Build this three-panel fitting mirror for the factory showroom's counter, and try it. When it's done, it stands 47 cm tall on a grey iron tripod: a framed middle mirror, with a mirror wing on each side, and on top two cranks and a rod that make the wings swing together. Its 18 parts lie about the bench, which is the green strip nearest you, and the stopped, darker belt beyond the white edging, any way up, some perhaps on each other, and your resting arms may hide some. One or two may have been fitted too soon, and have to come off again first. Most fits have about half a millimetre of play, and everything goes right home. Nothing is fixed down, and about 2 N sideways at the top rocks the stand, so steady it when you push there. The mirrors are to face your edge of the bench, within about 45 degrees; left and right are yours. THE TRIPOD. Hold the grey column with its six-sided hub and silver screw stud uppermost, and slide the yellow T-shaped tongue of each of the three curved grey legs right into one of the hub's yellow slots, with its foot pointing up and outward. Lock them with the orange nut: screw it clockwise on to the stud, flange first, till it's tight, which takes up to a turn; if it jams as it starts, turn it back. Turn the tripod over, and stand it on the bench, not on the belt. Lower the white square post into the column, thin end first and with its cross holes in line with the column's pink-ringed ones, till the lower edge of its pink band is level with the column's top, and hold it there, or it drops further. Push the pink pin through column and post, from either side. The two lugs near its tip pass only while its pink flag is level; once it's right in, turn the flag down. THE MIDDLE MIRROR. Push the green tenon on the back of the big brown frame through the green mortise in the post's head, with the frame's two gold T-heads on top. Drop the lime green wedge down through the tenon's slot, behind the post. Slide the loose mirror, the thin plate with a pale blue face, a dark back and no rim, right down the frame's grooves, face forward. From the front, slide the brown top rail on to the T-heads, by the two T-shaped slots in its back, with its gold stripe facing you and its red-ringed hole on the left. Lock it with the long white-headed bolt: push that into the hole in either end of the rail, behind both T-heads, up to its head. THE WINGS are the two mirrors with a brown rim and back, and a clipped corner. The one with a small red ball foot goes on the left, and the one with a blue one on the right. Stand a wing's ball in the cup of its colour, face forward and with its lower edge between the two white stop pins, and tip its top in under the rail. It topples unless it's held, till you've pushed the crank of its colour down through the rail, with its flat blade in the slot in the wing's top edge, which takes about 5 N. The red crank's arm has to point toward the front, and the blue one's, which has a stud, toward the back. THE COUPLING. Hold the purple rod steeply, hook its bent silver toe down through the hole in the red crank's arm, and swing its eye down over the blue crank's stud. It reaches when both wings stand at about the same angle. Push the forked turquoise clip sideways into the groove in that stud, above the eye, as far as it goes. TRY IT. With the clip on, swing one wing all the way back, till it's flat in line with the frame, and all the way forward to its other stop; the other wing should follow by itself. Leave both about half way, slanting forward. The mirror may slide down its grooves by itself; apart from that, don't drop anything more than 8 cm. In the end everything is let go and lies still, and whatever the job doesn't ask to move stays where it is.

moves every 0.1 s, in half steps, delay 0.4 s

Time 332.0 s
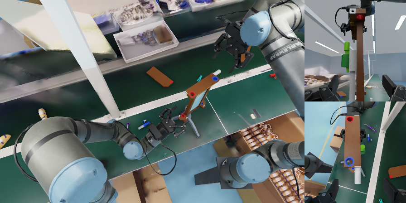C562 R566645367464590474441500581087 L535690337573458553559499419088

L514486468508516501500
L519480451512524503500
L523476434518532504500
L524478421522536506500
L520484409524540510500
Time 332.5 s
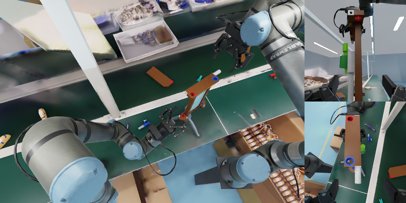C562 R566645367465590474441500581087 L536689335575457549555501417088

L514492401527542513500
L507502398529542516500
L502512397529542519500
L495522402527538520500
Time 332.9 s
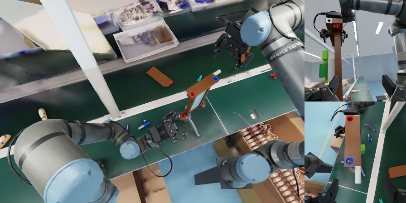C562 R566645367465590474441500581087 L540685321585455526536514408088

L491530410524536520500
L486534423523530518500
L485534439519526516500
L487528455515518514500
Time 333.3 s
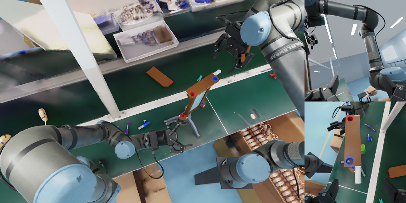C562 R566645367465590474441500581087 L541687303593463495508533406088

L492520471509512509500
L495508486505504504500
L498502497
hold
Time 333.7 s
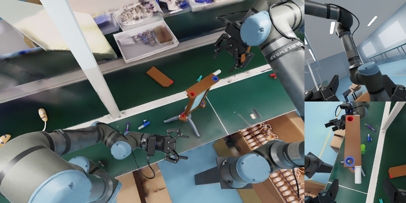C562 R566645367465590474441500581087 L539693291594475475489544411088

hold
hold
L500502497500502500500
L503508488504506502500
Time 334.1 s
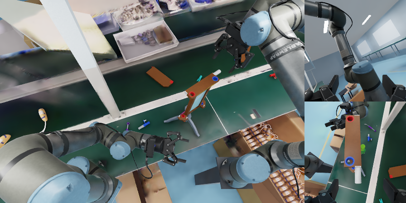C562 R566645367465590474441500581087 L538694289593477473486546412088

L504518472509514509500
L504528458515520511500
L500538446521528515500
L494548438525534517500
L488556432528540522500
